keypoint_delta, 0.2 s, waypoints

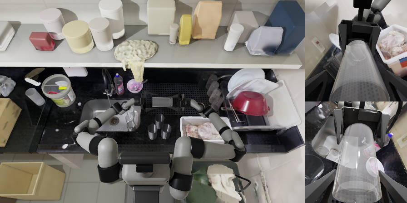R 101 1004 609, -96 24 17, 0 -59 81, 58. L 19 998 611, 100 -1 -1, 0 51 -86, 81. Camera 1235, 0 85 52, 100 0 0

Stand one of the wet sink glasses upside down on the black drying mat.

R502498500502478533502527468 L487501501500502495501499504
